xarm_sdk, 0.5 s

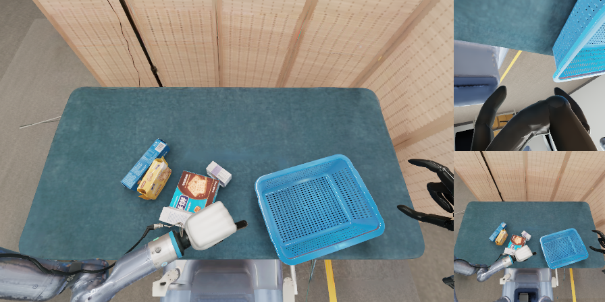R 360 -387 335, 44 66 -60, 71 16 69, 100, tips -26 71 136, -32 156 134, -34 78 85, -46 79 69, -62 78 62. L 258 -26 168, -35 -52 -78, 50 -81 31, 60, tips 24 88 123, 39 137 134, 37 79 83, 48 81 66, 63 82 57. Camera 263 -12 733, 38 1 -92, 3 -100 1
right.set_servo_cartesian([360.0, -386.5, 334.6, 131.3, -23.6, 127.2])
right.set_gripper_position(850)
right.move_thumb(-26.1, 71.4, 136.2)
right.move_index(-31.8, 156.3, 134.0)
right.move_middle(-34.5, 78.1, 85.4)
right.move_ring(-46.4, 78.9, 69.4)
right.move_little(-61.9, 78.2, 61.9)
left.set_servo_cartesian([258.4, -25.7, 167.9, 158.4, 33.0, 19.9])
left.set_gripper_position(515)
left.move_thumb(24.1, 88.1, 123.2)
left.move_index(39.3, 137.5, 134.4)
left.move_middle(37.5, 79.0, 83.3)
left.move_ring(47.7, 81.3, 65.6)
left.move_little(63.1, 81.5, 56.8)

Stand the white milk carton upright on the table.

right.set_servo_cartesian([359.8, -386.6, 334.5, 131.3, -23.6, 127.2])
left.set_servo_cartesian([284.7, 116.5, 170.3, 159.2, 48.2, 43.0])
left.set_gripper_position(598)
left.move_index(39.2, 138.2, 134.5)
left.move_middle(37.3, 79.0, 83.1)
